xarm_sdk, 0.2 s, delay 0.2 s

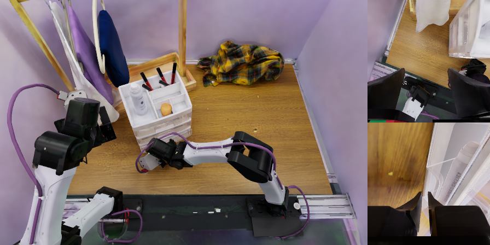R 254 101 29, 53 31 -79, 67 42 61, 11. L 168 319 309, 66 26 -71, 37 -93 0, 84. Camera -160 45 958, 50 -1 -87, -1 -100 0
right.set_servo_cartesian([254.4, 101.1, 29.2, 142.4, 1.0, 121.6])
right.set_gripper_position(113)
left.set_servo_cartesian([168.3, 319.0, 309.1, -179.6, -44.9, 21.3])
left.set_gripper_position(837)

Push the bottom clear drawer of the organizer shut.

right.set_servo_cartesian([257.8, 112.4, 45.6, 139.6, -0.5, 121.3])
right.set_gripper_position(115)
left.set_servo_cartesian([168.6, 319.0, 308.9, -179.6, -44.9, 21.3])
left.set_gripper_position(849)
